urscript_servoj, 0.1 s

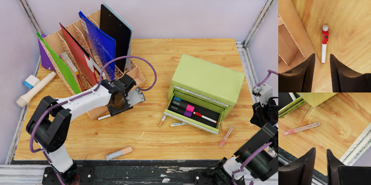R joints -50 81 66 -73 -36 -84, 207 -441 147, 47 35 -81, 59 -81 -1, 21. L joints -38 98 66 -43 -7 30, 279 134 62, 26 -6 -96, -89 -40 -22, 26. Camera -167 7 972, 51 1 -86, 2 -100 -1
servoj([-0.8662, 1.4053, 1.1548, -1.2714, -0.6292, -1.4738]) # right
rq_move(195) # right
servoj([-0.6689, 1.7115, 1.1479, -0.7591, -0.1209, 0.5227]) # left
rq_move(182) # left

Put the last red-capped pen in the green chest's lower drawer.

rq_move(194) # right
servoj([-0.6674, 1.7133, 1.1398, -0.7530, -0.1318, 0.5339]) # left
rq_move(184) # left
